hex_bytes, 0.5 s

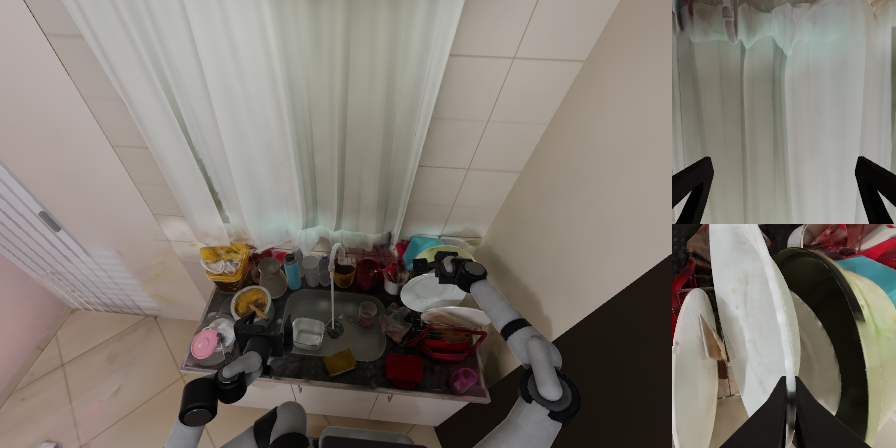R 362 841 567, 2 94 35, 5 -35 93, 4. L -151 722 351, 9 35 93, -100 1 9, 89. Camera 1277, 1 73 68, 100 -2 0

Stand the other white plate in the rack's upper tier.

5F28318B983E7F87E8FFF80080080080080080001F
